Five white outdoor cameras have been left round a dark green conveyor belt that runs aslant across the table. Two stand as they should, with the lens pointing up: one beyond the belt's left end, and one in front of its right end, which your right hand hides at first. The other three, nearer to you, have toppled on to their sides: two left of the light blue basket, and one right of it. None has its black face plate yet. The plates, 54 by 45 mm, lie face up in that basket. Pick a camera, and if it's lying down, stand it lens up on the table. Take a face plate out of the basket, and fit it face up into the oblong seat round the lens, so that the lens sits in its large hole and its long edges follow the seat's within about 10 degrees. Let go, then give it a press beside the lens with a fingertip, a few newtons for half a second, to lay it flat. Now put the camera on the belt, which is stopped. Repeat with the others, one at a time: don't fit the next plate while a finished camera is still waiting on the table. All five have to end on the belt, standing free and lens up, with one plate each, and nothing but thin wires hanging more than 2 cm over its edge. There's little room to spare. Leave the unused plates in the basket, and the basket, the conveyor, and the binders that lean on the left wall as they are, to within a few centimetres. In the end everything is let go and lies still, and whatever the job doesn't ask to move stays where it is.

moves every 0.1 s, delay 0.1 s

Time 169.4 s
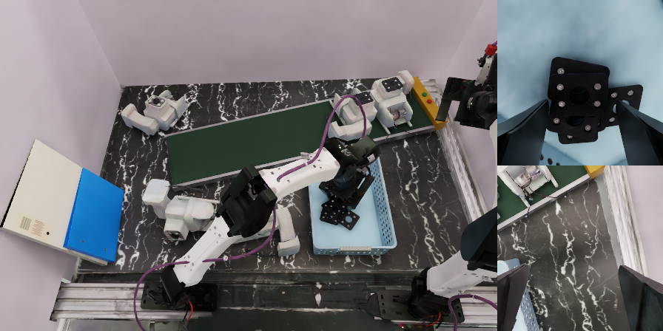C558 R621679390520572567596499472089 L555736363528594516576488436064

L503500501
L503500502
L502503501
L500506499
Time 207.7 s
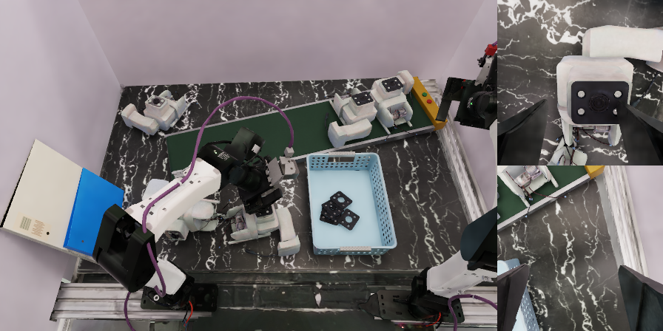C558 R621679390520572567596499472089 L499713353554584510522497403065

L495512496498500504500
L495512496498500504500
L495512496498500504500
L495512497498500504500
L495512497498500504500
L495512497498500504500
L495512496498500504500
L495509497498500504500
L496506497498500504500
L496499498498500504500
L497491499498500504500
L497483499498500502500
L499475501500500500500
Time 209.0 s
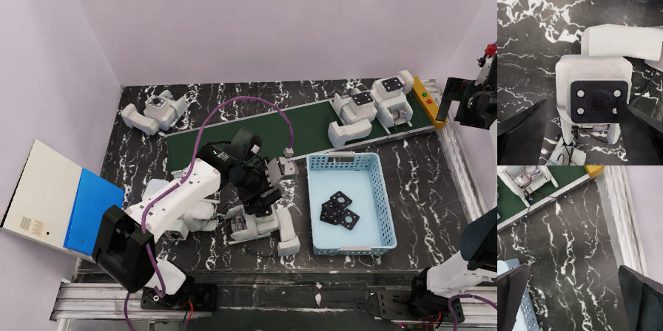C558 R621679390520572567596499472089 L499713353553584509522496403065

L499473501502500494500
L498474499503500490500
L497479496505500484500
L497483492506500479500
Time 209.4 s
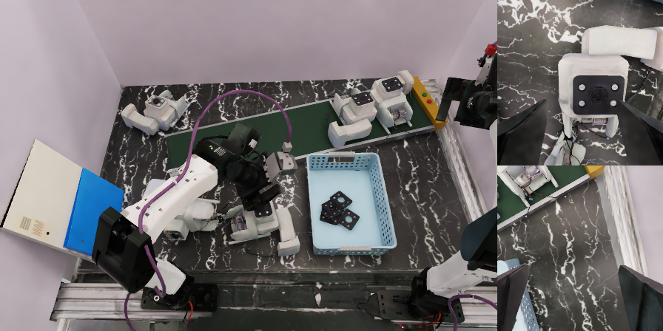C558 R621679390520572567596499472089 L498708353556582509523495403065

L498491489507501476500
L501493492508502474500
L505493496509502474500
L508492499509503476500
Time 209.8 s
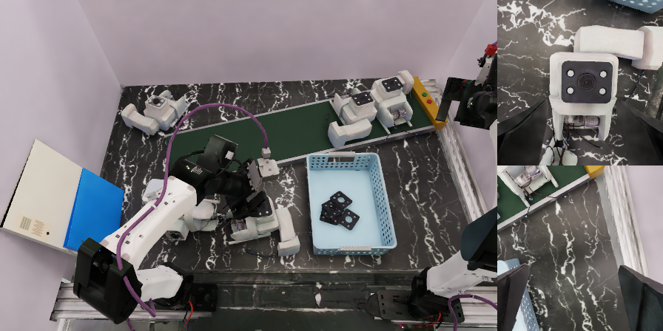C558 R621679390520572567596499472089 L494708349570570514524495403065

L510490502508503481500
L511490503507502484500
L510491503506502485500
L509494502505501488523
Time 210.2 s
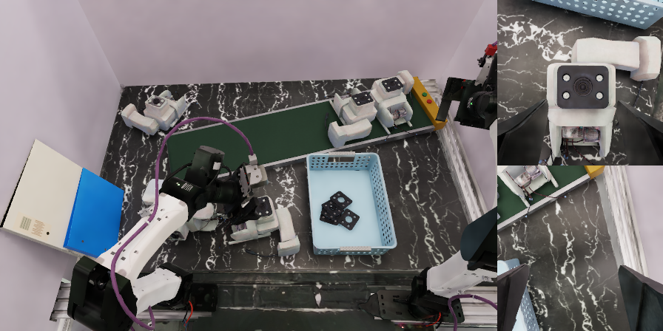C558 R621679390520572567596499472089 L495710348580557516522497402065

L508495502503500491523
L507492503503500493517
L506491503502500495500
L505492502501500496500
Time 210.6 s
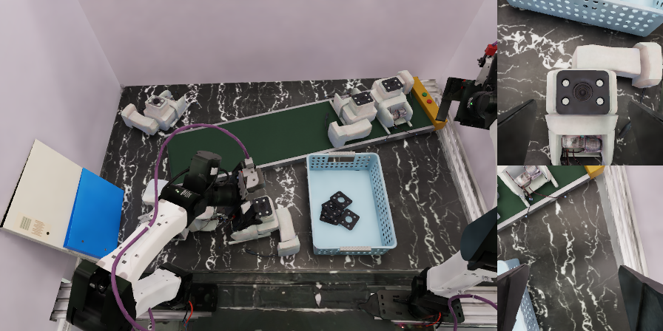C558 R621679390520572567596499472089 L496710348584552517521498402088

L504492501500500496500
L504493500500500497500
L503493500500500497500
L502494500
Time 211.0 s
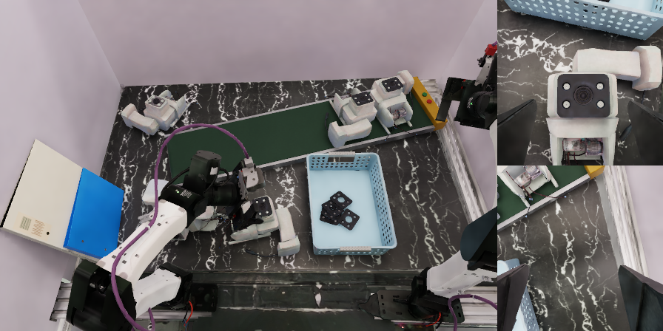C558 R621679390520572567596499472089 L496710349585550517521498402088

L502495500
L501497500
hold
hold
